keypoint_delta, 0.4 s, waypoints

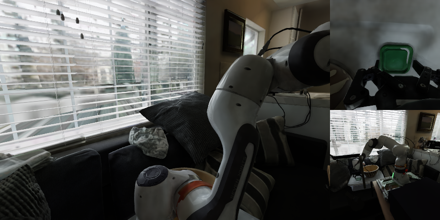R -31 551 318, 0 100 0, -74 0 -67, 87. Camera 376, 0 20 98, 100 2 0

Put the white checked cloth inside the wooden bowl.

R501336505500500503500502503
